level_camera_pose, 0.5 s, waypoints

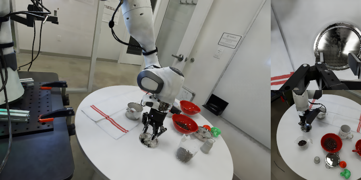R 187 457 512, -3 100 0, 67 1 -74, 46. Camera 490, 11 42 90, 97 -26 0
R547614378497600500567501426046

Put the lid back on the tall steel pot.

R550619378500600500567500426045
